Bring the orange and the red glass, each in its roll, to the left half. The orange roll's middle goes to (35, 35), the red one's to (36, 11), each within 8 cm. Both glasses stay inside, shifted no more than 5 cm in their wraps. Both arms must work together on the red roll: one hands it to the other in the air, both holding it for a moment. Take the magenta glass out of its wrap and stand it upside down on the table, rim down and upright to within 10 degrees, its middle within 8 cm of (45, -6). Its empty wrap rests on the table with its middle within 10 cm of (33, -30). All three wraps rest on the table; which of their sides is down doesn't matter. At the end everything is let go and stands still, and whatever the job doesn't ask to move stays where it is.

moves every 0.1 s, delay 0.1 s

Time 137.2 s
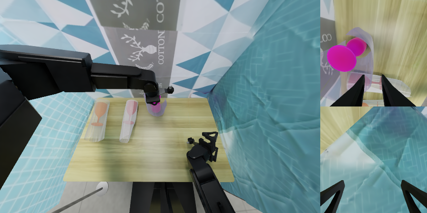C560 R576625273584520551479426563099e568597180 L492611322507600505512504401029e418533305

L501524496499500501495
L500513496499500501495
L501505499500501501492
L501505499499501501492
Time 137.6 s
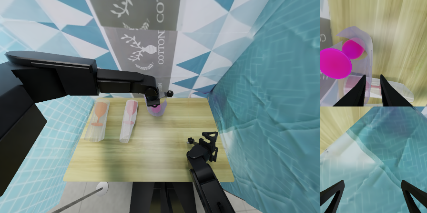C560 R576625273584520551479426563099e568597180 L492617321507600504511503401023e419536305

L501505499500500501492
L501505499500500501492
L501504497499501500493
L501503497499500500495
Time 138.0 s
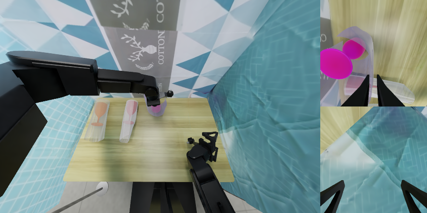C560 R576625273584520551479426563099e568597180 L492618321507600504511504401011e419536305

L500502499500500500495
L500501499500500500495
hold
hold
